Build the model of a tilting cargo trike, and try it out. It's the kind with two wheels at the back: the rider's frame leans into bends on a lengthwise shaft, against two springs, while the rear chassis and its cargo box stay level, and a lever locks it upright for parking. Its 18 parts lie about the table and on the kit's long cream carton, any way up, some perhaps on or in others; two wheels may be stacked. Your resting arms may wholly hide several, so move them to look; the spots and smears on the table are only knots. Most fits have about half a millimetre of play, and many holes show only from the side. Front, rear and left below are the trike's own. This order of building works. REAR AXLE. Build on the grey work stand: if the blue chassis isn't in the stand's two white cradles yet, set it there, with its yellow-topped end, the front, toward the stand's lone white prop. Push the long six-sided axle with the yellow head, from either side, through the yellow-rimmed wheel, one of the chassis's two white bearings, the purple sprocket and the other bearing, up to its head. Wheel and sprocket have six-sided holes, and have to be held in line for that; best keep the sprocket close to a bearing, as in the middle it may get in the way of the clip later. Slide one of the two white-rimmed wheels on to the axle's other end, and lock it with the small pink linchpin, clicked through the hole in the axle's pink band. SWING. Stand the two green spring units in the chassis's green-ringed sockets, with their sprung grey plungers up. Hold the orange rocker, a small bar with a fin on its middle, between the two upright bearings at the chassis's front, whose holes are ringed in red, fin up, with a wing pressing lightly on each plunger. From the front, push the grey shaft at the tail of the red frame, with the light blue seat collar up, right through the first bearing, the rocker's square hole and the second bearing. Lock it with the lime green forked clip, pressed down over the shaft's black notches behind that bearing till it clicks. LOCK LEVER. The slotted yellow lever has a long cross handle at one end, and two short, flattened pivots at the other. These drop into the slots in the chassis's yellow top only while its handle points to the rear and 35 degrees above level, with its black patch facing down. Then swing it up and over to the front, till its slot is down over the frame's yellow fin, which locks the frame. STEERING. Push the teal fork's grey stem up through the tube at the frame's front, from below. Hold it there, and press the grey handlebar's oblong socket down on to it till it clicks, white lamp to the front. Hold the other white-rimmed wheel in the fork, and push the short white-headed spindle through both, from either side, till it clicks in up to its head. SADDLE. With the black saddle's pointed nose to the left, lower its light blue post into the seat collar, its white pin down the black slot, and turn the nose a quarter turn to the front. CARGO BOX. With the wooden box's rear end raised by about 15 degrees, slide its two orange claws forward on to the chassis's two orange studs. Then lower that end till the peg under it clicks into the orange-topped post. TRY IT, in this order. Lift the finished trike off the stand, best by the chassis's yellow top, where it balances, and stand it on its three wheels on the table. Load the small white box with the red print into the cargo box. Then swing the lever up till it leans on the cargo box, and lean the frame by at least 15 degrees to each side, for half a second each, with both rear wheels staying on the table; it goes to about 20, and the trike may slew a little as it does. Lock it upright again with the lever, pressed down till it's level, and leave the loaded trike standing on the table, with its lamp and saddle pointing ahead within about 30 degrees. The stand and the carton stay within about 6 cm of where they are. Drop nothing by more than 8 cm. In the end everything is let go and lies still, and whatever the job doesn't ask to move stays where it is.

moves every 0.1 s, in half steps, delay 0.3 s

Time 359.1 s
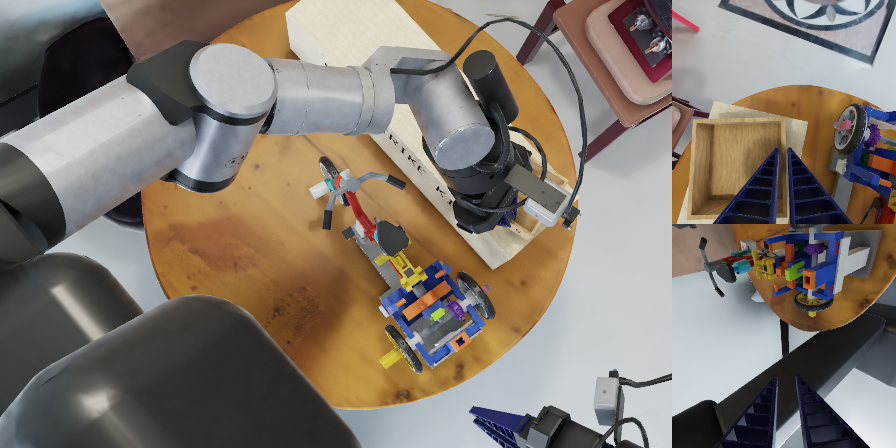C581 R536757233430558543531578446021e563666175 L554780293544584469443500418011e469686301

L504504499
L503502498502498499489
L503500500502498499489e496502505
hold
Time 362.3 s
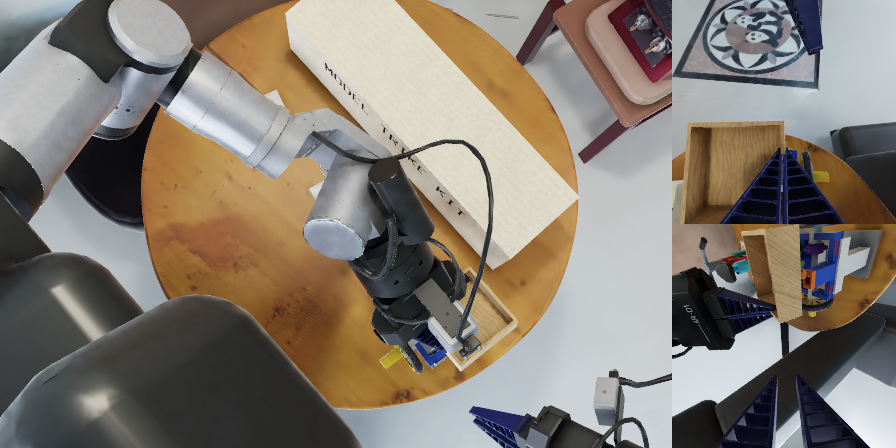C581 R536757233430558543531578446021e563666175 L530770251544569443421500439004e447691315

L492504493
L492506493497502500497
L495504496
hold
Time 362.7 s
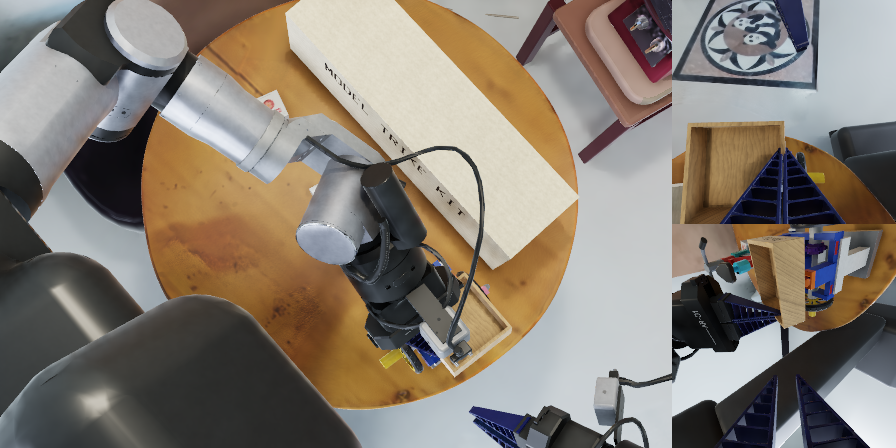C581 R536757233430558543531578446021e563666175 L529771249544569442420500440004e446692315

hold
hold
hold
L495500504
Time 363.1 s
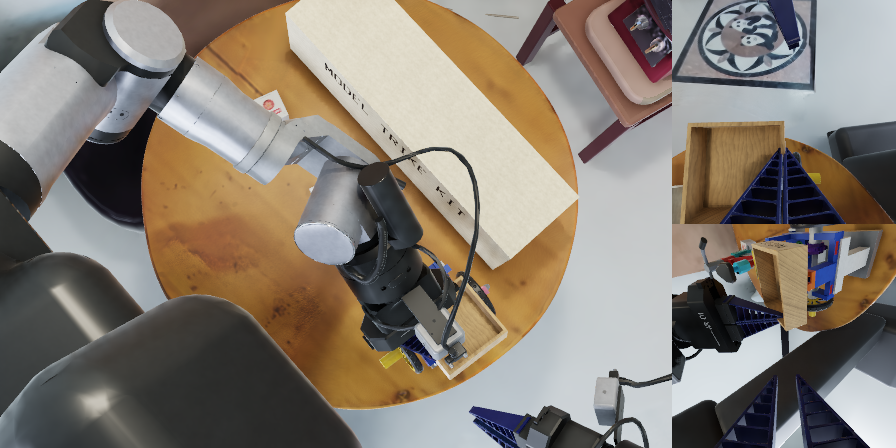C581 R536757233430558543531578446021e563666175 L528772248543568441420499440004e445692315

L492502509502502499497
L491502512
L493502508
L493502508
L493502508
L494502509
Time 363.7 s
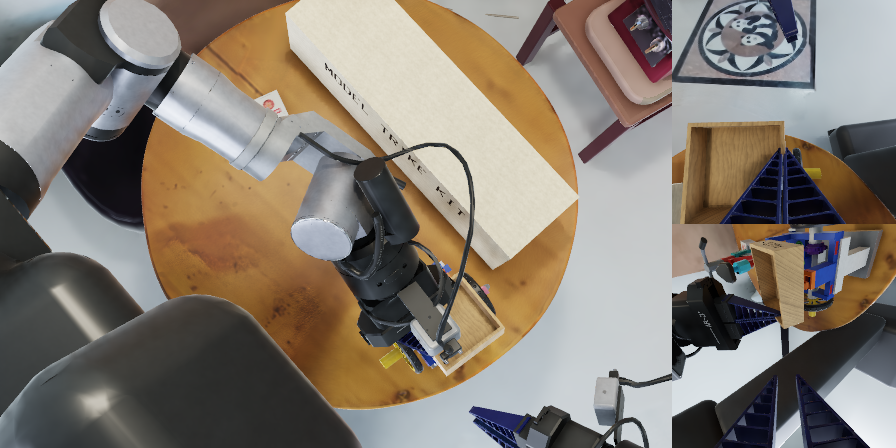C581 R536757233430558543531578446021e563666175 L526773250543568441419500441004e444692315

L494500509
L494502509
L494502509
L498500507
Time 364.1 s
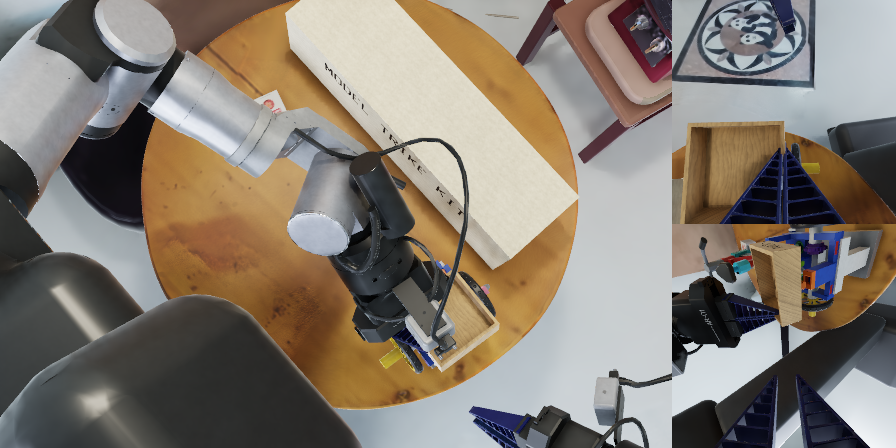C581 R536757233430558543531578446021e563666175 L525773251543568441419500441004e442692316

L498500504
hold
hold
hold
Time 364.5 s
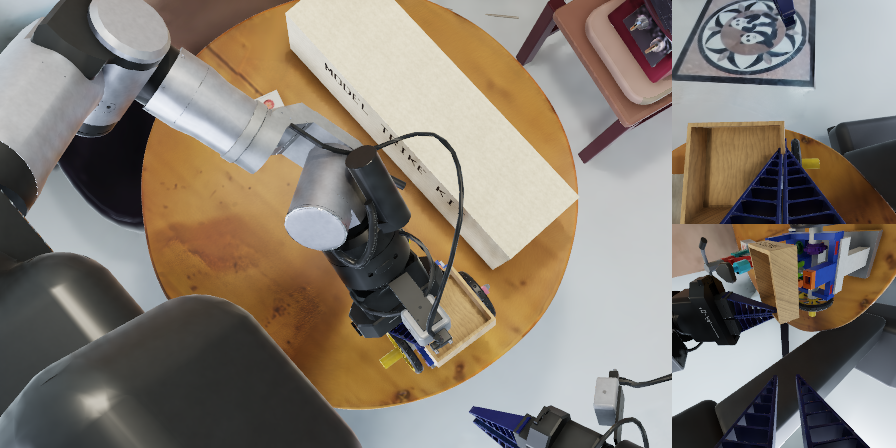C581 R536757233430558543531578446021e563666175 L524774252543568441419500441004e442692316

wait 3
L503506500509500506497
L505512496517500512497
L504514492520502513497
L502512493516502511497
L501510494513502508497
L502510496514502509497
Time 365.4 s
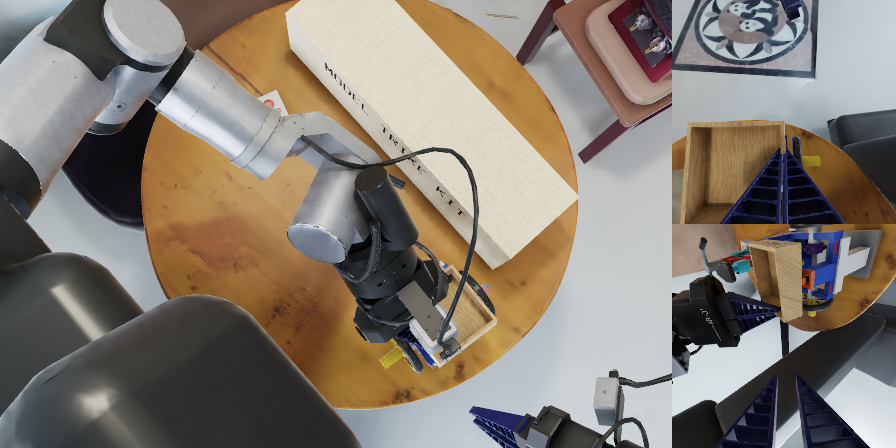C581 R536757233430558543531578446021e563666175 L525775252539576448420500440004e447690316

L502512496513502510497
L502512496513502510497
L500508497509502506497
hold
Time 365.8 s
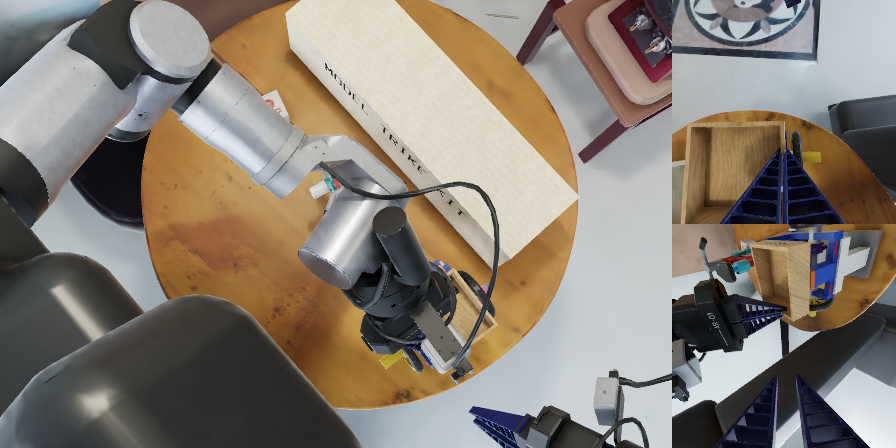C581 R536757233430558543531578446021e563666175 L525777251534582454419500441004e452689314

hold
hold
hold
hold
